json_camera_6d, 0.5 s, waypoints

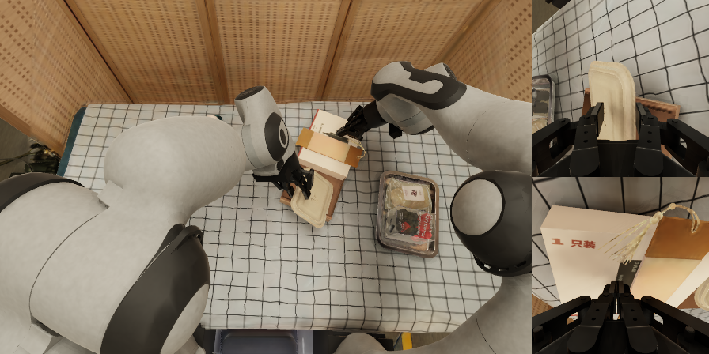R 246 -146 925, -57 28 78, -23 85 -47, 1. L 94 45 815, 39 69 61, -84 1 54, 35. Camera 871, 1 -36 -93
{"right": {"position": [0.246, -0.146, 0.925], "rotation": [0.793, 0.443, 0.418, -0.226, 0.852, -0.473], "gripper": 0.001}, "left": {"position": [0.094, 0.045, 0.815], "rotation": [-0.365, 0.725, -0.584, -0.843, 0.008, 0.538], "gripper": 0.035}}

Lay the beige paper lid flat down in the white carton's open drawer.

{"right": {"position": [0.246, -0.147, 0.925], "rotation": [0.794, 0.440, 0.419, -0.224, 0.853, -0.471], "gripper": 0.000}, "left": {"position": [0.063, 0.031, 0.820], "rotation": [-0.365, 0.737, -0.569, -0.837, 0.007, 0.546], "gripper": 0.050}}
